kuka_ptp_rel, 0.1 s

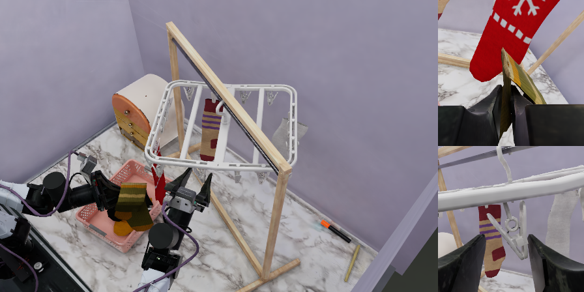R joints 24 73 56 46 6 2, 392 -140 451, 83 27 48, 35 -93 -8, 50. L joints -49 61 36 29 -20 -29, 285 46 291, 87 -48 6, -45 -75 49, 11. Camera -86 -638 1371, 48 43 -76, 67 -74 0

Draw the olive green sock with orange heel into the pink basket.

R: GRIP(50.1)
L: PTP_REL {A1 3.96, A2 -0.73, A3 1.24, A4 -4.69, A5 3.95, A6 -1.78}
L: GRIP(0.0)
